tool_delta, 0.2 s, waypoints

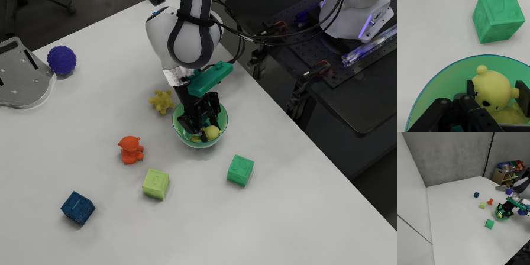R 29 980 581, 38 78 -50, -63 -17 -75, 50. Camera 1042, 0 86 51, 100 0 0

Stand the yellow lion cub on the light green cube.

R540506443500500501460
